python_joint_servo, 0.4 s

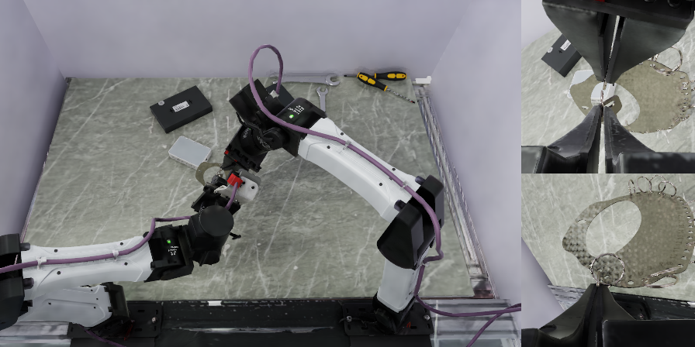R joints 47 104 104 -57 -2 75, 281 55 230, 35 42 -84, -36 -77 -53, 1. L joints -70 68 38 14 -60 14, 244 75 220, 98 -16 -13, -20 -87 -46, 3. Camera -177 10 952, 51 -3 -86, -1 -100 3
right.servo_j([0.819, 1.816, 1.820, -0.999, -0.032, 1.311])
right.gripper.move(0.001)
left.servo_j([-1.217, 1.189, 0.655, 0.245, -1.048, 0.236])
left.gripper.move(0.003)

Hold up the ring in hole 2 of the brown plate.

right.servo_j([0.826, 1.816, 1.829, -1.009, -0.034, 1.296])
right.gripper.move(0.000)
left.servo_j([-1.217, 1.189, 0.655, 0.245, -1.052, 0.236])
left.gripper.move(0.000)
